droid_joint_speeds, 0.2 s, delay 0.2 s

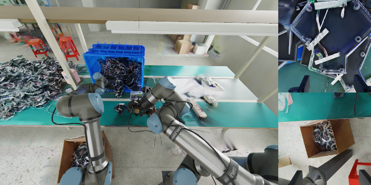R joints -46 -69 -113 -64 115 49, 322 -21 372, 0 55 -84, 1 -84 -55, 87. L joints -79 -130 -79 -42 70 27, 823 238 96, 38 -30 -88, -37 -92 15, 72. Camera -78 -48 967, 70 0 -71, 1 -100 1

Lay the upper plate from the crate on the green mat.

[0.00, 0.00, 0.00, 0.00, 0.00, 0.00, 0.00, -0.01, -0.18, -0.08, 0.43, -0.17, -0.12, 0.18]
